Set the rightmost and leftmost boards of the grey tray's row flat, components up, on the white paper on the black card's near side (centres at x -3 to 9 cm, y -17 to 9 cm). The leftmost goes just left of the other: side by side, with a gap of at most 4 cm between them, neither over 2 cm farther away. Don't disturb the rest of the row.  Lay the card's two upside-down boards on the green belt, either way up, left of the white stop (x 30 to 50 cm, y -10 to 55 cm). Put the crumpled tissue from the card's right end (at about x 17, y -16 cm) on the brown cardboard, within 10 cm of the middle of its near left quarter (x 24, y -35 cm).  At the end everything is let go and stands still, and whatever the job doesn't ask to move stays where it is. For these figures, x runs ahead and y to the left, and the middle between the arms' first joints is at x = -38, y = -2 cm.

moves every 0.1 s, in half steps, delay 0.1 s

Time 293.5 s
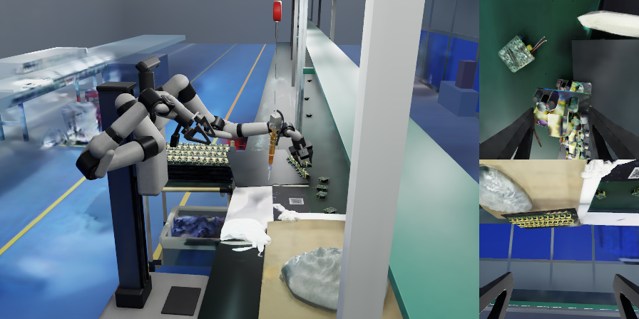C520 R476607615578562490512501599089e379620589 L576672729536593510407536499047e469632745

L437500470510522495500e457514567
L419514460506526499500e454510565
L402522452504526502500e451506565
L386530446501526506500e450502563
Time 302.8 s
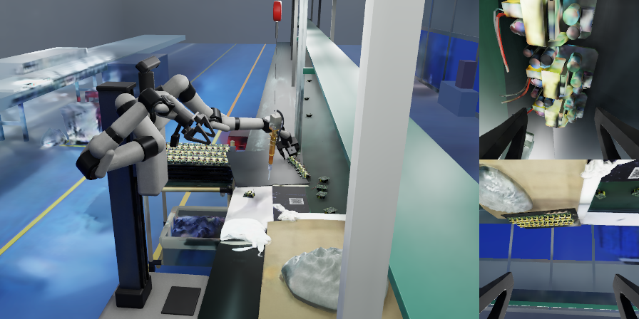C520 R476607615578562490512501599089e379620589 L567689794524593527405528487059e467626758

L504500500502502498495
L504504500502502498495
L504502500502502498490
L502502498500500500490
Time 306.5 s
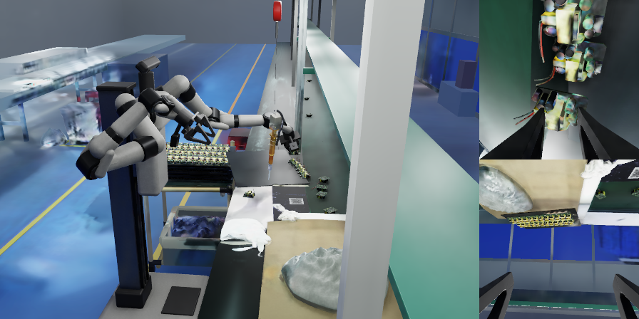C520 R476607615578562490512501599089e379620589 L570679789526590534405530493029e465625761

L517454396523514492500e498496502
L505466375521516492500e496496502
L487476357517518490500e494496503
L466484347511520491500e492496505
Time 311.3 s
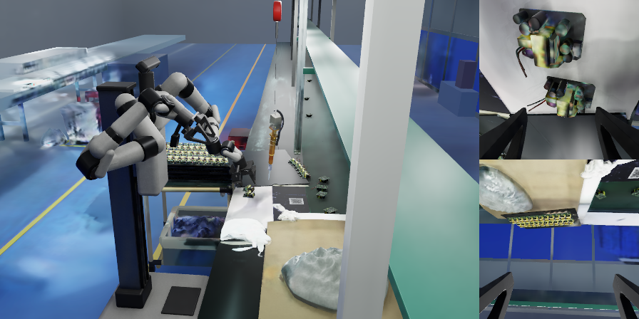C520 R476607615578562490512501599089e379620589 L510685700534593515408529526060e460620764

L485450534e497436528
L489470527e498452520
L499486512
hold
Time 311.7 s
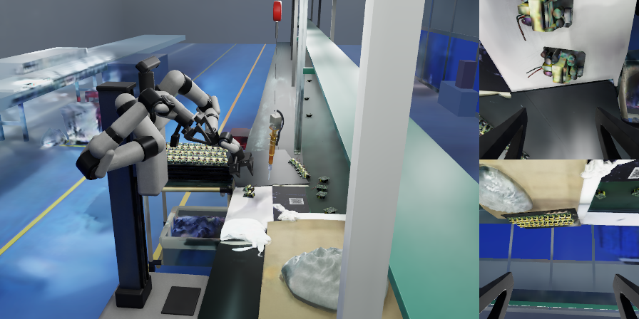C520 R476607615578562490512501599089e379620589 L508678704533593516408528526060e460611768

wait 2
R504500500502502500500e502498498
R514502499508504501500e508494495
R530504499519510504500e515488488
R546508495525514505500e522482484
R557514490529520509500e528478481
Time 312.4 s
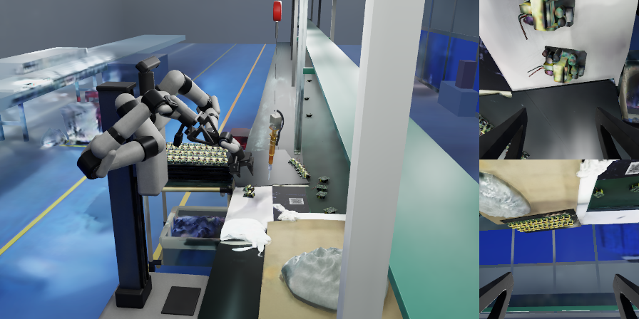C520 R481608615576564493517490598089e382618587 L508677704533593516408529526060e460611768

R563526487533524513500e532476479
R566538481534530517500e536476480
R568550477532534519500e538476480
R566560473528536521500e542476482
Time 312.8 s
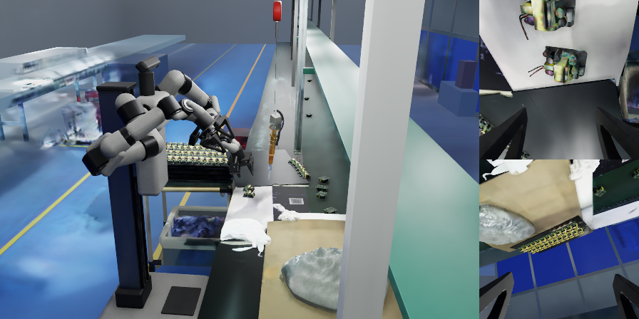C520 R495614612568573496538469587089e388614583 L508677704533593516408529526060e460611768

R558568474525536524500e543478484
R549574473521536524500e541480486
R539570472516532522500e535482490
R528562475512528519500e529486493
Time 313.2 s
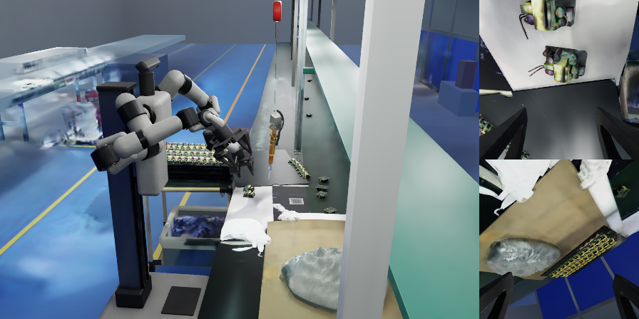C520 R505627607555583494562464569089e396610580 L508677704533593516408529526060e460611768

R518552480508522515500e522492496
R509536487503514510500e514494497
R503516492498506504500e506498499
R501504494
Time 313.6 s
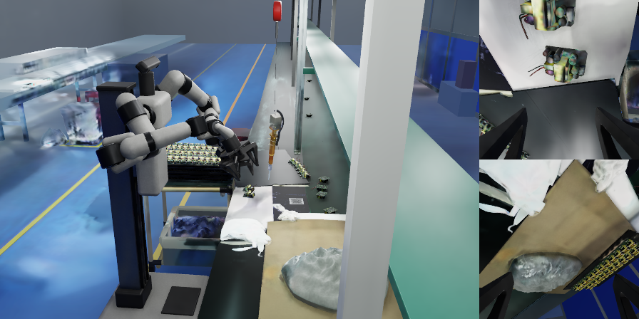C520 R507635604548587493572465561089e399609580 L508677704533593516408529526060e460611768

R502498496
hold
hold
hold
hold
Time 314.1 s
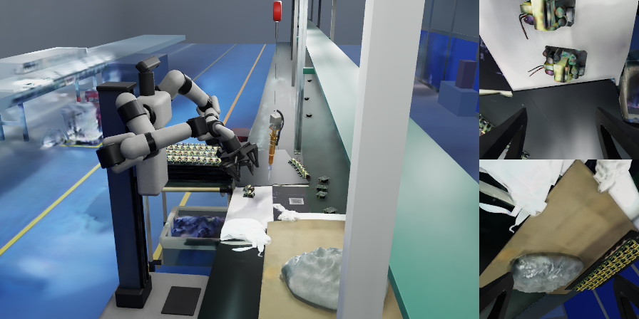C520 R507635604548587492572466561089e399609580 L508677704533593516408529526060e460611768

hold
R503502506504500502500e504498500
R512510523513498505500e518490498
R525522546523498508500e536482496
R537534569533498513500e554472496
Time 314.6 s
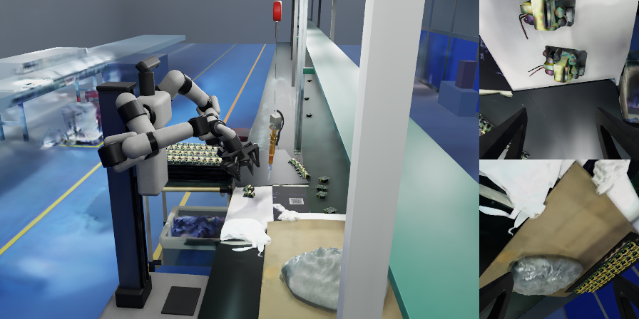C520 R509636606546589495573466560089e402607579 L508677704533593516408529526060e460611768

R547538584540498516500e570464499
R553544589544502520500e585460503
R554556591545510524500e594458510
R557564587539518526500e601458520
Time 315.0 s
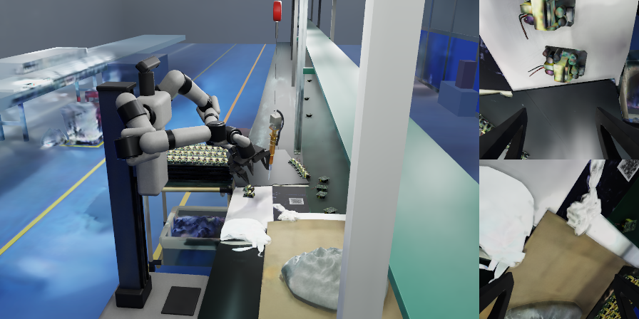C520 R519647624533591524580460545089e418600580 L508677704533593516408529526060e460611768

R560572574533524527500e606458531
R561578560527530525500e605462541
R557588542517538524500e600468550
R557582526508540519500e594472557
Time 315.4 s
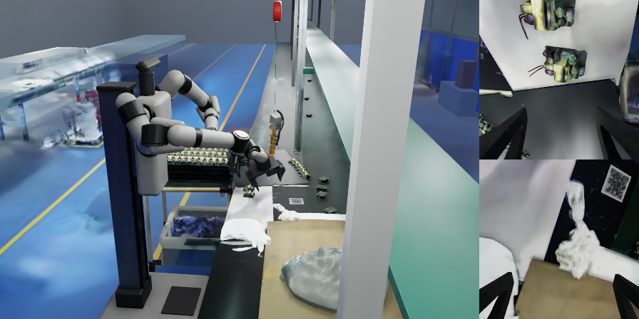C520 R531662635523591535594470518089e437593587 L508677704533593516408529526060e460611768

R551578511500538516500e587478559
R546572495495536513500e574484559
R541560490491534507500e562488556
R535546486488528503500e549492549
